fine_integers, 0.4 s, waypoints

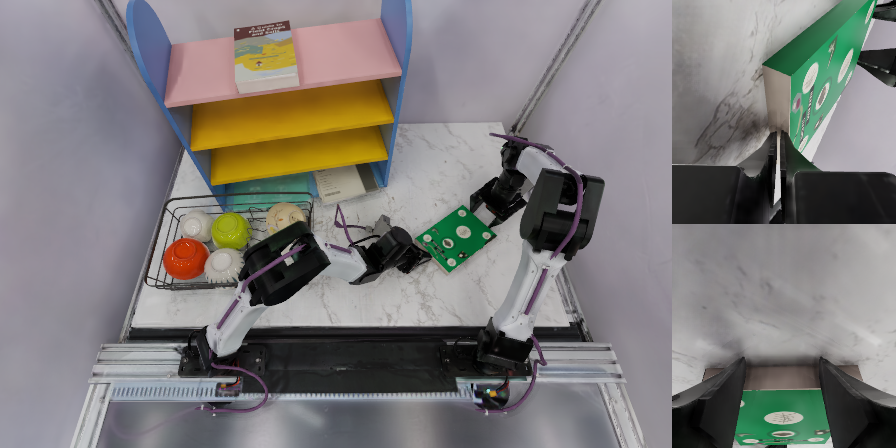R 388 -384 14, -1 -3 -100, -81 -58 2, 59. L 267 -204 20, 49 -67 -56, 32 -46 83, 3. Camera -109 14 859, 50 3 -87, 0 -100 -3
38783,-38365,1408,27692,-14172,122,5931,26729,-20432,1950,20809,6626,3643,265

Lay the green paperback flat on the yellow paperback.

38467,-37889,1541,27929,-14141,-173,6000,26831,-20534,1850,20719,6633,3611,184
